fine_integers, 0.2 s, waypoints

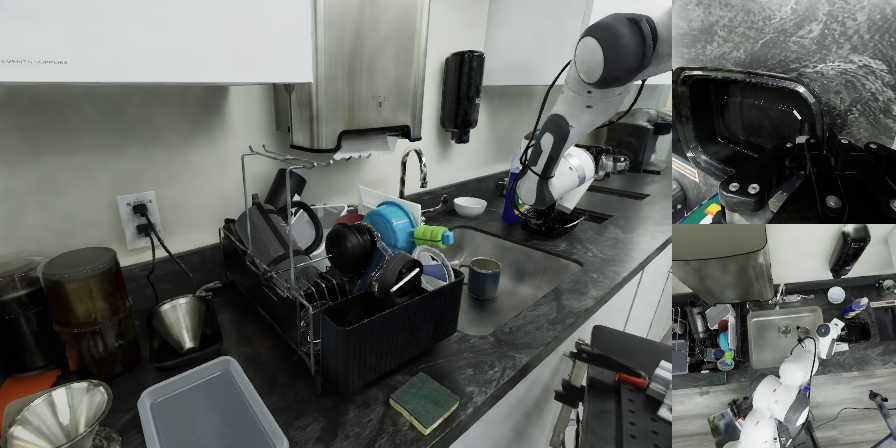R 339 -663 38, -13 -48 -87, 24 84 -49, 11. Camera 246 554 446, 55 -76 -35, -81 -59 -1
33893,-66284,3833,-4106,-29494,7782,1074

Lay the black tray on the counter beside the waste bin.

33115,-66954,3743,-4308,-29337,7915,3985
